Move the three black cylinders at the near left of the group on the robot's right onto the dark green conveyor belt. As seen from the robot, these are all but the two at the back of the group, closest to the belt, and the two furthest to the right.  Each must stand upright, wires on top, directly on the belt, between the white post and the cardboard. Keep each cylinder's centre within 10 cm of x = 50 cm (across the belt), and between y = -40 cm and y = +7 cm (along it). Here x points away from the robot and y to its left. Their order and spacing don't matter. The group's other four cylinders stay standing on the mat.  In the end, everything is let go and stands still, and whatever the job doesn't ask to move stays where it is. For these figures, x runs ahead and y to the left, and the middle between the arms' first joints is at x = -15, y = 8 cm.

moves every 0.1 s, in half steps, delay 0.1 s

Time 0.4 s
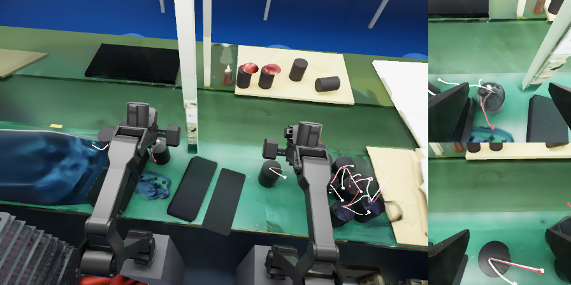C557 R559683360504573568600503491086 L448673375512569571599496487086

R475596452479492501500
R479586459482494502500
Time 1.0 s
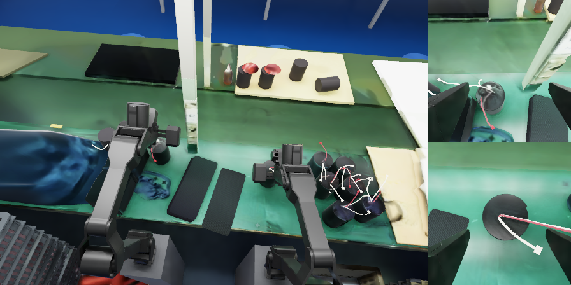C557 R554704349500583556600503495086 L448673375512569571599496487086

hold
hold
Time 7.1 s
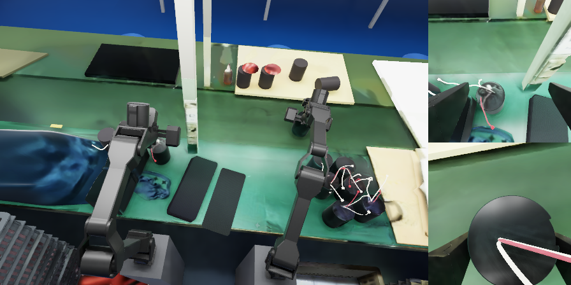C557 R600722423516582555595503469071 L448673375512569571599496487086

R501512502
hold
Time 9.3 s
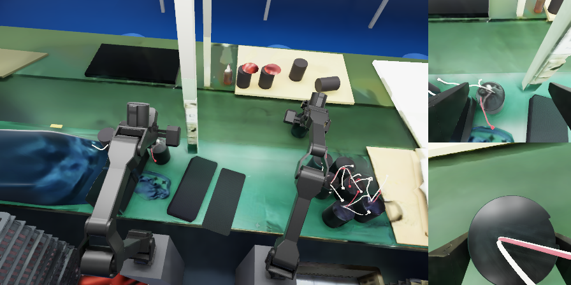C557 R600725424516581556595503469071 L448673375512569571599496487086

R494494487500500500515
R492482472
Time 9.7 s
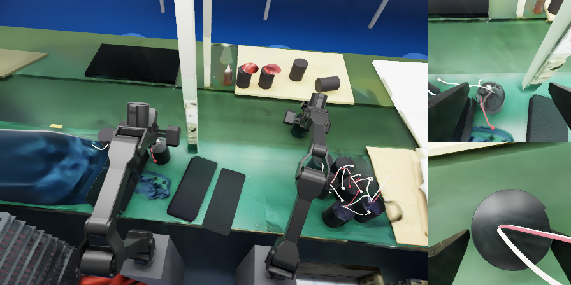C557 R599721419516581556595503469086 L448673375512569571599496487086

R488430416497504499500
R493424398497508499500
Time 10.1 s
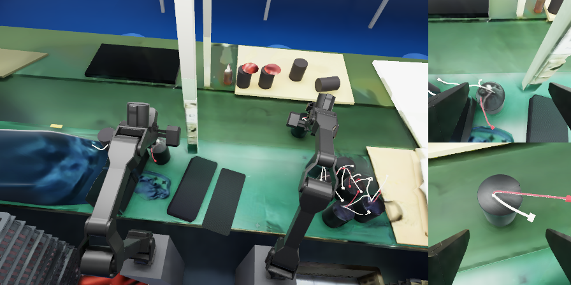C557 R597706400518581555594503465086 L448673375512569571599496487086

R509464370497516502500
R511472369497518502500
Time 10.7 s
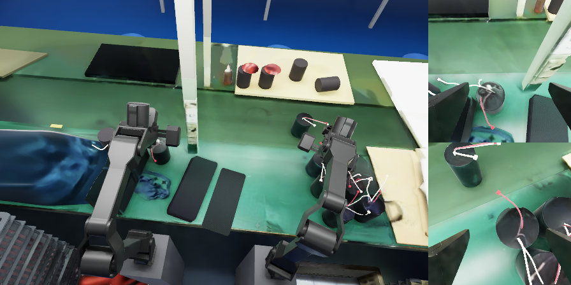C557 R600697361527583548585502448086 L448673375512569571599496487086

R512500371497528502500
R512504371497528502500
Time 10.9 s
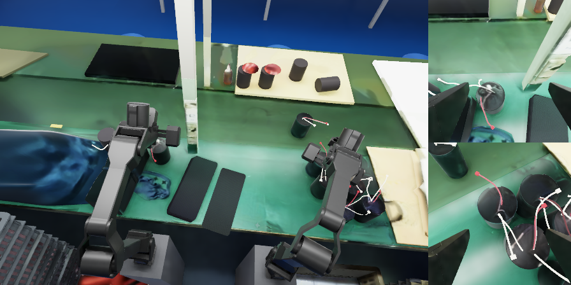C557 R601696348531584544580502440086 L448673375512569571599496487086

R512514371497530502500
R511518373498530504500
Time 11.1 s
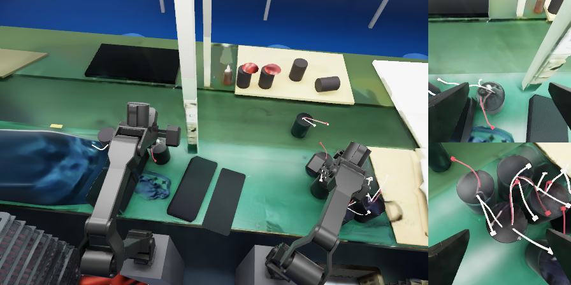C557 R602697335535585540573502431086 L448673375512569571599496487086

R510522390498526504500
R507524409497522502500
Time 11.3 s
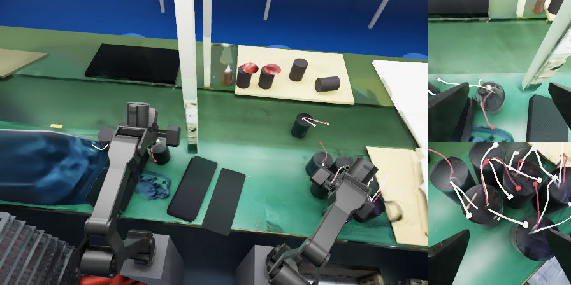C557 R603699323538585536565503424086 L448673375512569571599496487086

R504522439498516501500
R503516458498510501500
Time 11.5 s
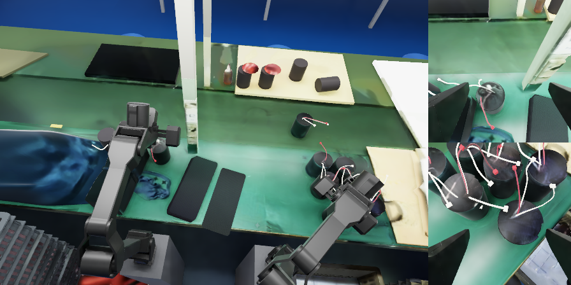C557 R604701316540586533560502420086 L448673375512569571599496487086

R500510481
R500504493
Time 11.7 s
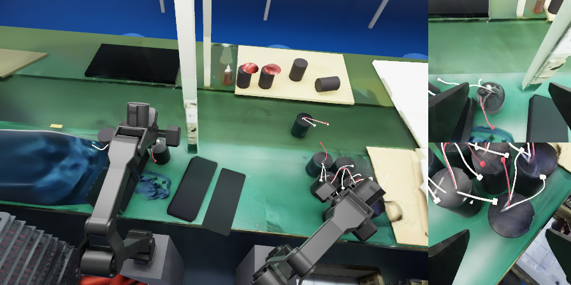C557 R604702314540586532559502419086 L448673375512569571599496487086

hold
hold
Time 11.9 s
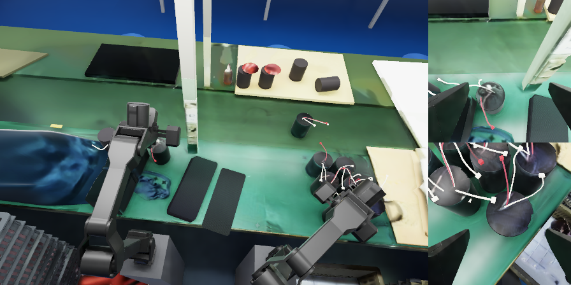C557 R604702314540586532559502419086 L448673375512569571599496487086

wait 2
R503514498500502500500
R508524497501504502500
R512548500
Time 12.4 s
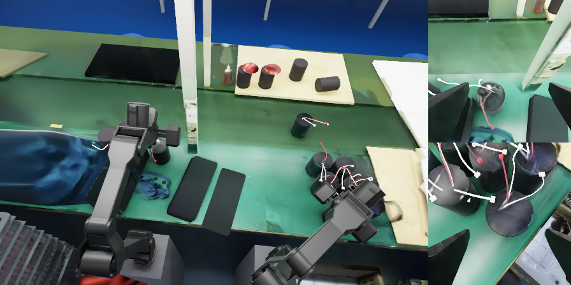C557 R604704314540586532558502419086 L448673375512569571599496487086

R517560504500504500500
R517560508
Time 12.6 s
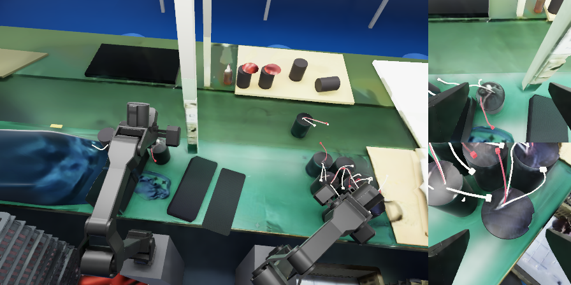C557 R606710314540586532558503418086 L448673375512569571599496487086

R516550511
R520538513
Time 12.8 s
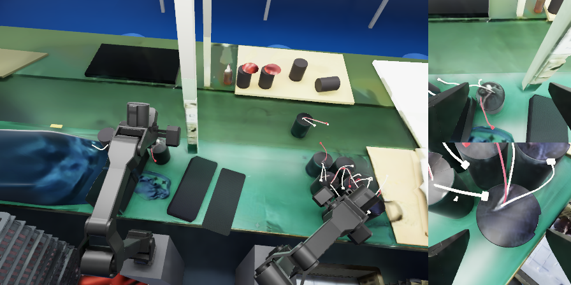C557 R607715315541586531557503418086 L448673375512569571599496487086

R524530516
R522518517
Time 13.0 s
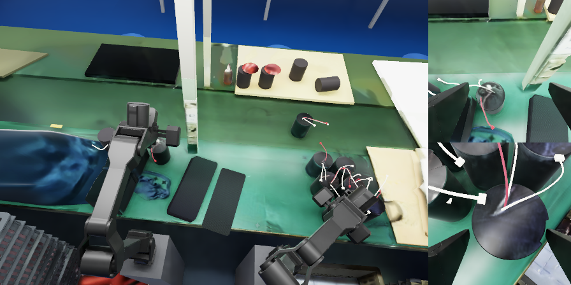C557 R610718317541586531557503418086 L448673375512569571599496487086

R520514513
R512506509500500500460
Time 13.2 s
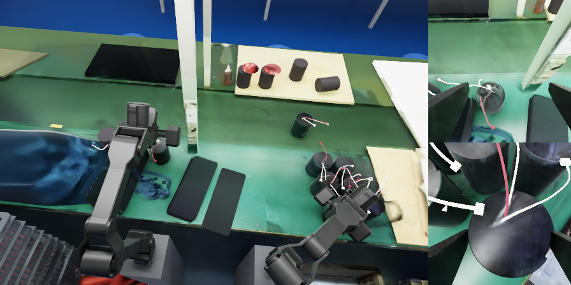C557 R611720318540586531557503418086 L448673375512569571599496487086

R505504504500500500460
R500502500500500500472
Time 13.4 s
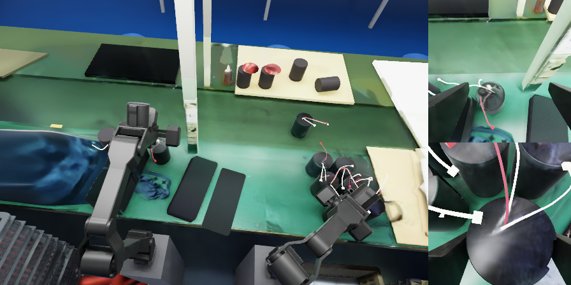C557 R612720319541586531557503418073 L448673375512569571599496487086

R499502498500500500473
R500500500500500500473
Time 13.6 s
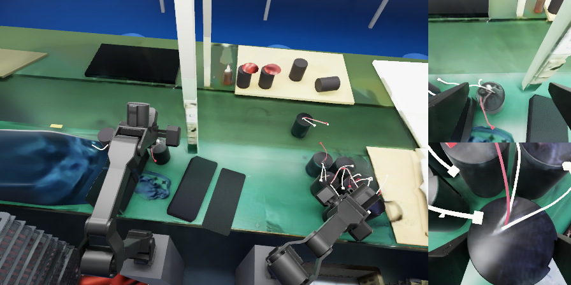C557 R612720319541586531557503418072 L448673375512569571599496487086

R500502500498500501473
hold
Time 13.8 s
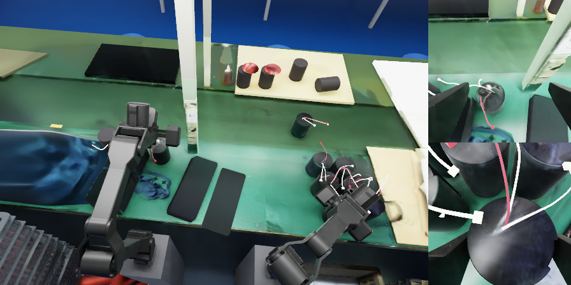C557 R612720319541586531557503418072 L448673375512569571599496487086

hold
hold
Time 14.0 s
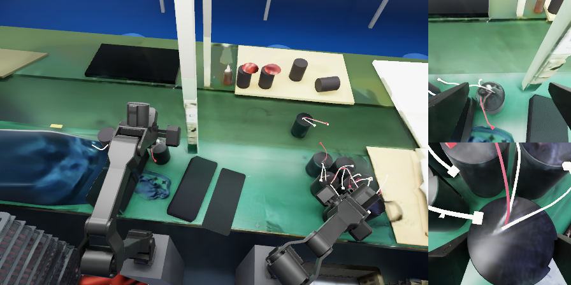C557 R612720319541586531557503418072 L448673375512569571599496487086

hold
R490486499500498500490
R479472501500494500490
R446458508502484499490
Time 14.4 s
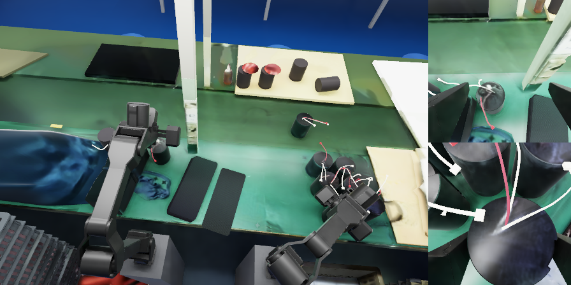C557 R610718318539587531558503419072 L448673375512569571599496487086

R419452513502474499490
R400456532500462500490
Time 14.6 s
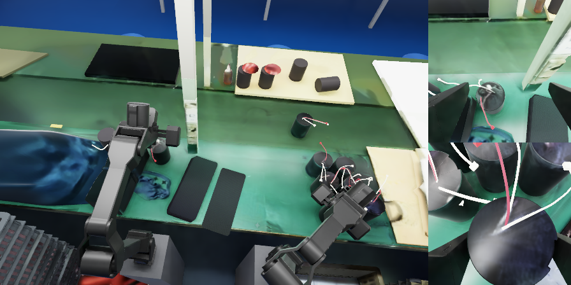C557 R605715319538586534563503422072 L448673375512569571599496487086

R397458547500456500490
R409462570502456499490
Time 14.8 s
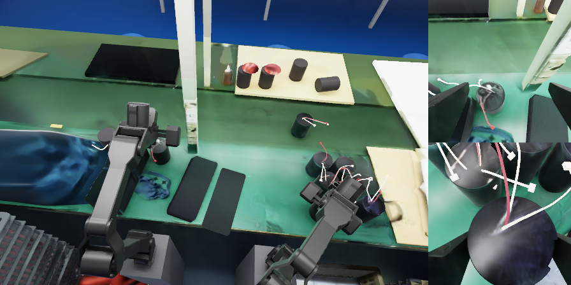C557 R592710324530586540576503435072 L448674375512569571599496487086

R420466587502456499490
R436474605503460498490
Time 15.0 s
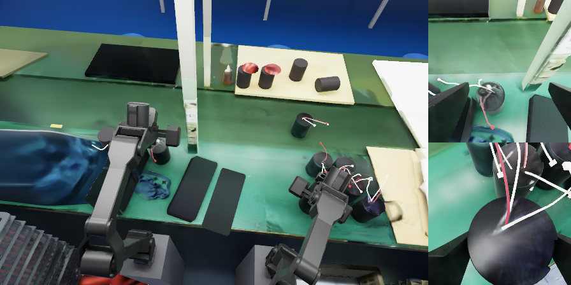C557 R584707333524586544585503447072 L448674375512569571599496487086

R448480617503462498490
R461488627503468498490
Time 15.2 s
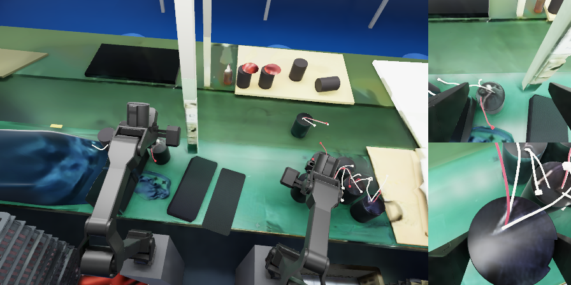C557 R578705344518586548591503459072 L448674375512569571599496487086

R469492632503474498490
R476500637503480498490
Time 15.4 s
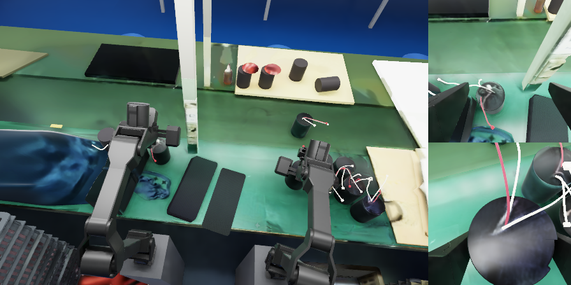C557 R576705354515586549594503466072 L448674375512569571599496487086

R482504638504482500490
R485508639503486501490
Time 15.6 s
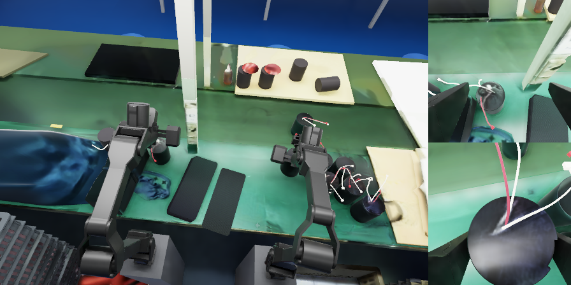C557 R573706371511585551597503474072 L448674375512569571599496487086

R483508640503488501490
R483510640502488499490
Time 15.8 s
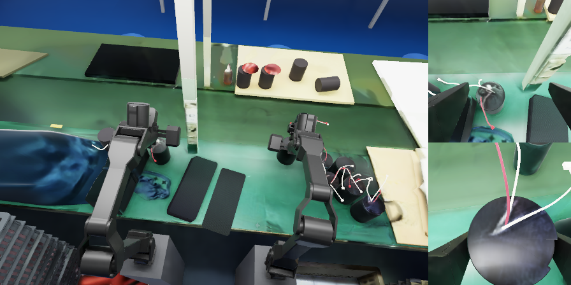C557 R572708385508585552598503479072 L448674375512569571599496487086

R485514639502490499490
R487518639502492499490
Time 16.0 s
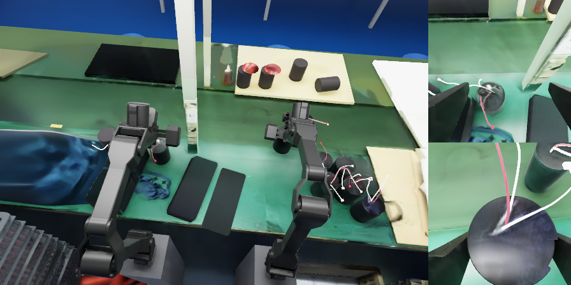C557 R570710399507585552598503482072 L448674375512569571599496487086

R488524637502492499490
R491536614502494499490
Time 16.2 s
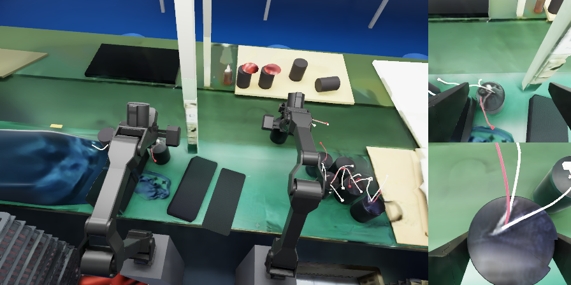C557 R569713412505585552599503485072 L448674375512569571599496487086

R494542593503496501490
R500544557
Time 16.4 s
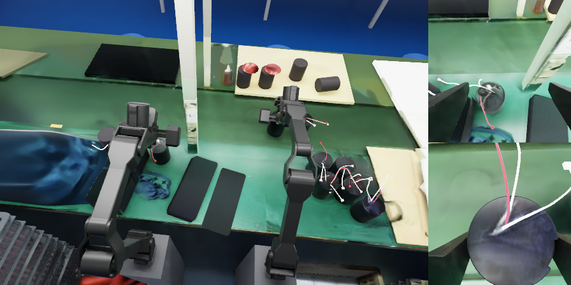C557 R569717420505585552599503486072 L448674375512569571599496487086

R501536532
R500526514
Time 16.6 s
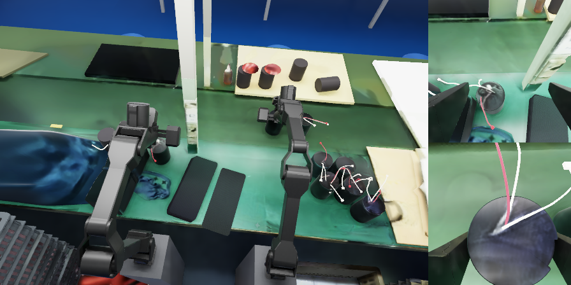C557 R569723425504585552599503487072 L448674375512569571599496487086

R503522508
R500508504
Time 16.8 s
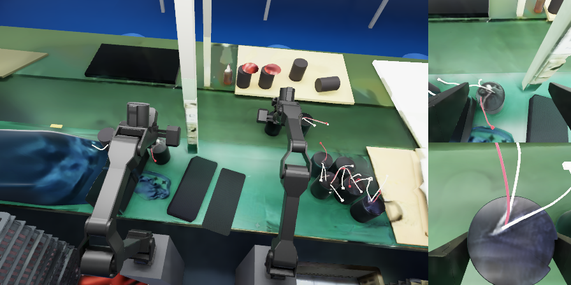C557 R569725426505585553599503487072 L448674375512569571599496487086

hold
hold
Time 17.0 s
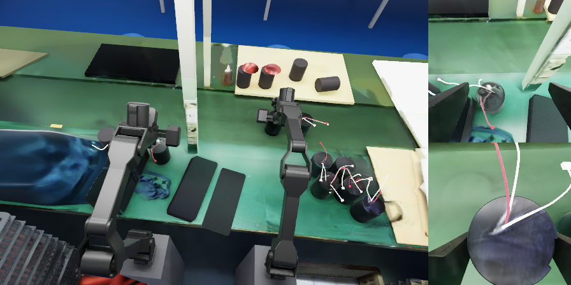C557 R569725426505585553599503487072 L448674375512569571599496487086

hold
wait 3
R500502500500498500514
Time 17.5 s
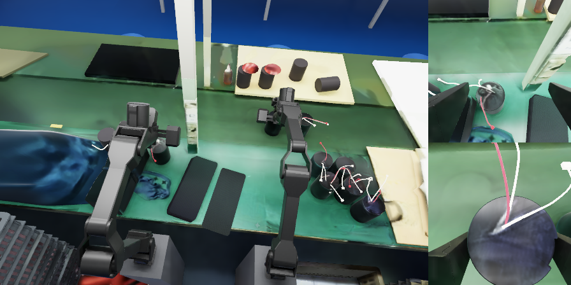C557 R569725426505585553599503487072 L448674375512569571599496487086

R500504500499498498514
R499492487499500498514
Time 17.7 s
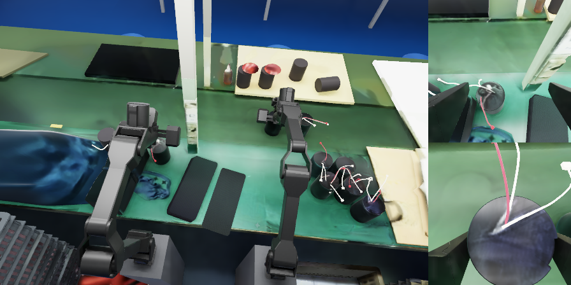C557 R569726426505585553599503487088 L448674375512569571599496487086

R497476472
R499450453
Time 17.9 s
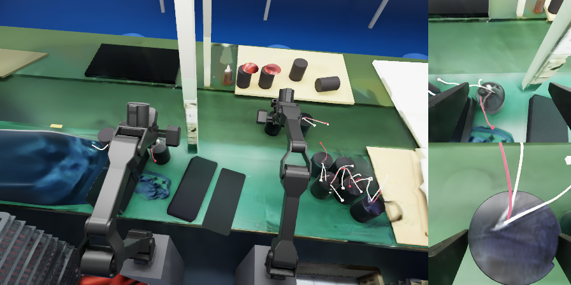C557 R568724424504585552599502488085 L448674375512569571599496487086

R501436441500502500500
R513422422500508500500
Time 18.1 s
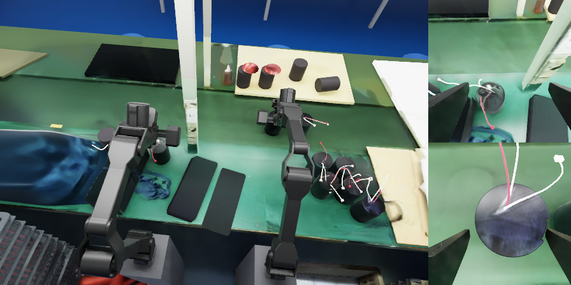C557 R568720420504585552599502487085 L448674375512569571599496487086

R519414406503512501500
R534426395503516501500
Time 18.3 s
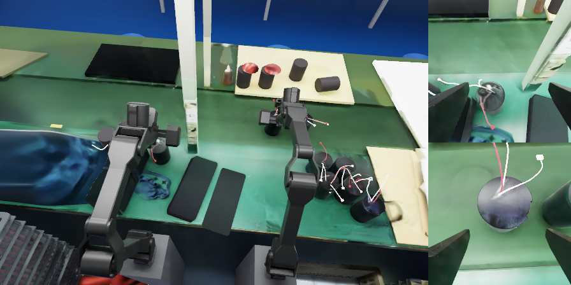C557 R569710409506585553599503483085 L448673375512569571599496487086

R540440390502520499500
R550456387500524500500
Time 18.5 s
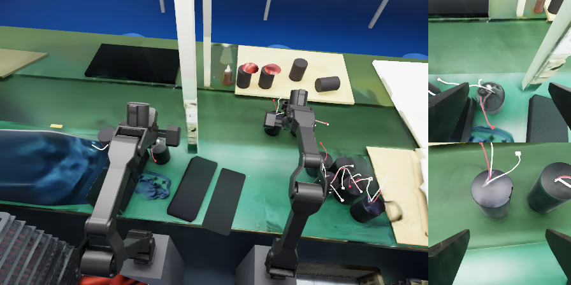C557 R573703398510584553597503477085 L448673375512569571599496487086

R551464384502526499500
R553476385502530499500
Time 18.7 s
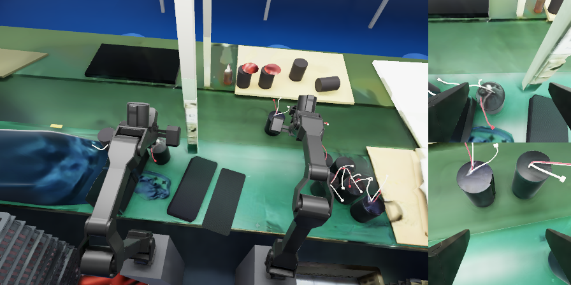C557 R578699387514584552595503468085 L448673375512569571599496487086

R553482385502532499500
R556490385502532499500
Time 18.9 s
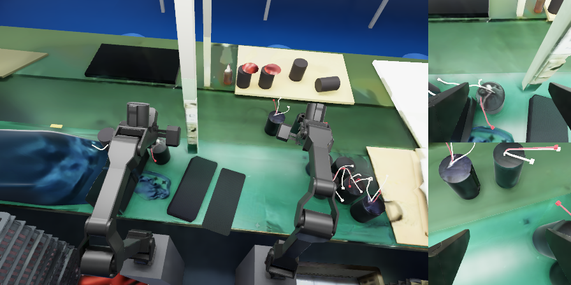C557 R583697376521584550591503458085 L448673375512569571599496487086

R555496384500534500500
R552506386500534500500
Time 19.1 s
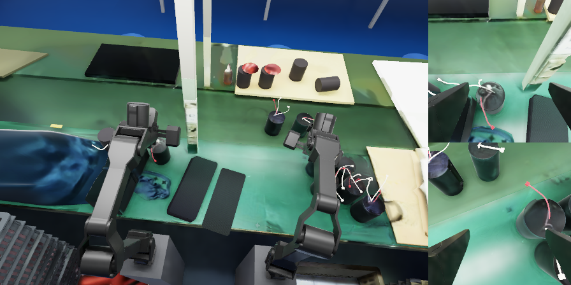C557 R587697367525584549587503451085 L448673375512569571599496487086

R551512389502534499500
R544520404502532499500
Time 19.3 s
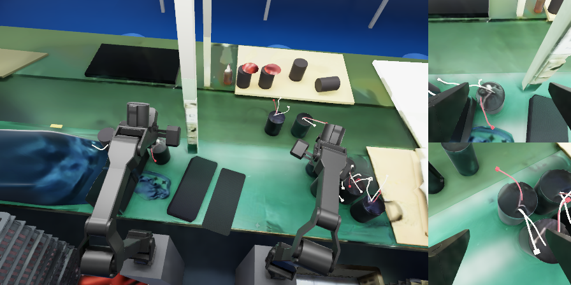C557 R594698353532584544579503438085 L448673375512569571599496487086

R538524418501526497500
R525520445499518498500
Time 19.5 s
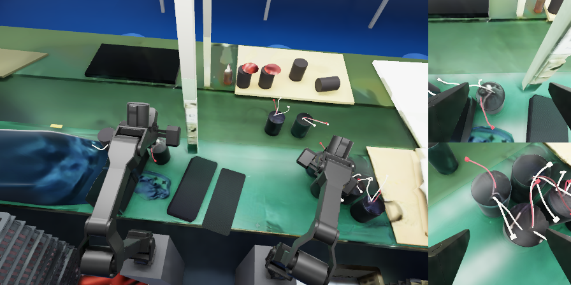C557 R597700345537583541572503430085 L448673375512569571599496487086

R517514463500512500500
R507506484
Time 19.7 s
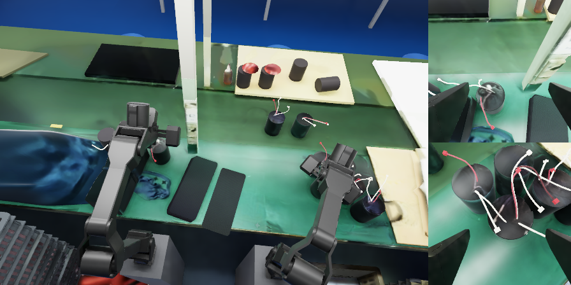C557 R599702341539584539569502428085 L448673375512569571599496487086

R504500495
hold
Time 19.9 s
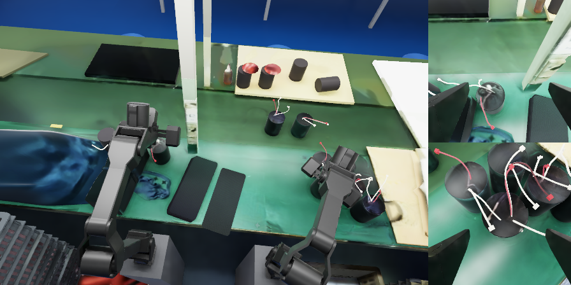C557 R600702340539584539568502427085 L448673375512569571599496487086

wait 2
R502516503
R507536507501500497500
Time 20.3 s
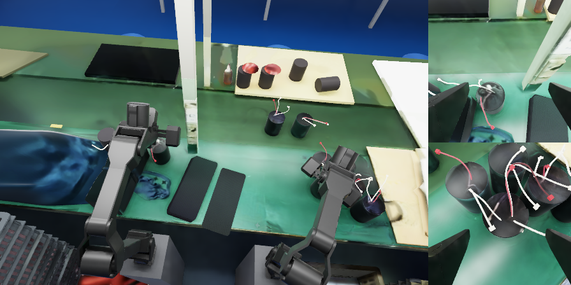C557 R600703340539583539568502427085 L448673375512569571599496487086

R512560512
R516574514
